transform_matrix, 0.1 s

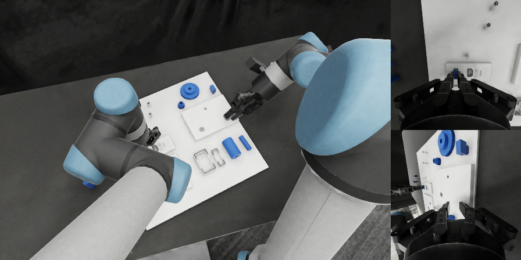R 509 -231 44, -14 73 -67, 13 -66 -74, 26. L 473 54 48, 1 0 -100, 18 -98 0, 9. Camera 161 -8 774, 41 -13 -90, -28 -96 0
right matrix: 0.982 0.128 -0.137 0.509 0.187 -0.656 0.731 -0.231 0.004 -0.744 -0.668 0.044; gripper: 0.026
left matrix: 0.983 0.182 0.007 0.473 0.182 -0.983 -0.003 0.054 0.006 0.005 -1.000 0.048; gripper: 0.009

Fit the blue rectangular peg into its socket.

right matrix: 0.982 0.129 -0.136 0.509 0.188 -0.656 0.731 -0.231 0.005 -0.744 -0.669 0.044
left matrix: 0.983 0.181 0.005 0.473 0.181 -0.983 -0.002 0.054 0.005 0.003 -1.000 0.046; gripper: 0.000
